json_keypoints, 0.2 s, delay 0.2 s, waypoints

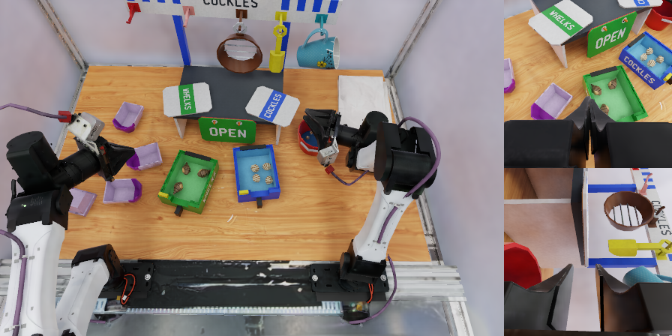R 432 -212 127, 29 96 0, 1 -1 100, 26. L 252 240 230, 76 -58 -28, -59 -81 8, 0. Camera -112 -39 855, 46 -1 -89, 0 -100 2
{"right": {"points": [397.6, -327.3, 127.0, 432.1, -212.4, 104.1, 432.7, -212.6, 150.1]}, "left": {"points": [160.6, 310.0, 264.1, 246.2, 232.0, 231.0, 257.9, 248.1, 229.5]}}

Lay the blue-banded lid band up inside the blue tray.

{"right": {"points": [397.1, -323.9, 127.4, 432.8, -209.3, 104.2, 432.7, -209.4, 151.2]}, "left": {"points": [113.1, 355.3, 286.0, 208.7, 286.5, 261.1, 219.0, 303.7, 261.3]}}
